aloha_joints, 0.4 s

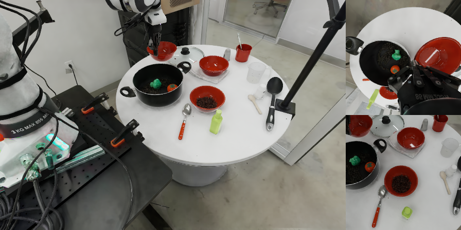R joints 18 37 -1 -116 1 152 81, 564 177 159, -2 1 -100, 89 45 -1, 1. Camera 54 -466 614, 45 48 -75, 70 -72 -4
[0.311, 0.644, -0.012, -2.019, 0.010, 2.648, 1.405, 0.02]

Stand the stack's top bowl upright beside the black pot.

[0.403, 0.633, -0.011, -2.103, -0.016, 2.730, 1.468, 0.00]
